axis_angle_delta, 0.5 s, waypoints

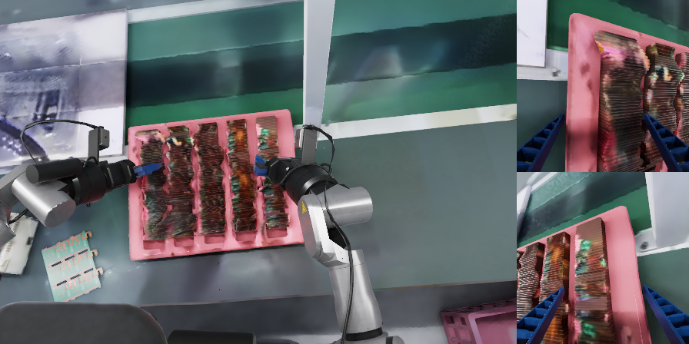R 474 -154 60, 60 39 -70, 7 -89 -44, 101. L 448 182 56, 44 -33 -83, 12 -90 42, 101. Camera 155 -200 987, 30 10 -95, 2 -100 -9

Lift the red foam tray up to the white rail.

right position: 1.7 1.5 0.2; rotation: 0.82 -0.26 0.51 2.2
left position: 2.1 -1.4 0.5; rotation: -0.88 -0.45 -0.18 2.7
